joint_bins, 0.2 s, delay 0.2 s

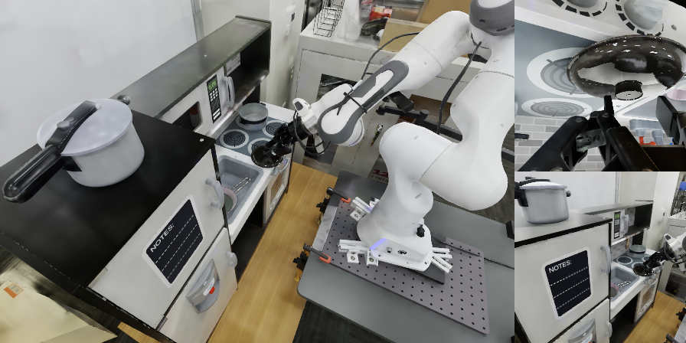R joints 66 -42 -106 -166 -18 194 -58, 449 -88 43, 64 32 -69, -43 90 2, 46. Camera 181 531 691, 30 -59 -75, -89 -46 0

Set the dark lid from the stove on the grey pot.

129 128 127 128 129 128 128 132
